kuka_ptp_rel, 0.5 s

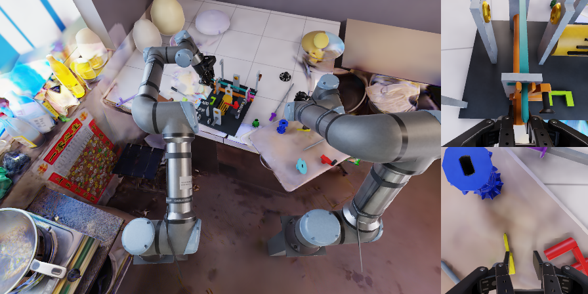R joints -88 -109 -115 -46 90 -69, 526 -423 38, 0 1 -100, 95 -33 0, 39. L joints -91 -154 -34 -94 64 119, 808 42 48, -21 -43 -88, -89 46 -1, 18. Camera -122 18 1068, 47 0 -89, -4 -100 -2

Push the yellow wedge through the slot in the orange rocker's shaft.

R: PTP_REL {A1 0.57, A2 3.42, A3 -1.54, A4 -1.88, A5 0.00, A6 0.57}
R: GRIP(39.1)
L: GRIP(0.0)
